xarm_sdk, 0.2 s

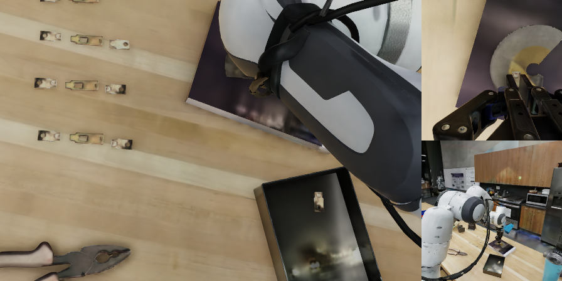R 611 -55 34, 2 2 -100, -100 3 -2, 11. Camera 297 206 695, 27 -27 -92, -7 -96 26
arm.set_servo_cartesian([610.9, -54.5, 34.3, -178.9, 0.9, -91.7])
arm.set_gripper_position(109)

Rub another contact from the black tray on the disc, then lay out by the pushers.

arm.set_servo_cartesian([607.4, -62.2, 28.3, -180.0, -0.3, -91.2])
arm.set_gripper_position(0)
